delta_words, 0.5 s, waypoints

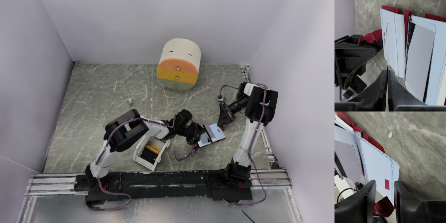R 325 917 474, -74 61 -28, 57 79 21, 24. L 229 886 414, 89 44 -8, -45 88 -17, 0. Camera 938, 4 86 51, 100 -4 0

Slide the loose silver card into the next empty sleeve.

R open 1 L left 4 down 14 near 3 tipnear 1 tipleft 1 close 1
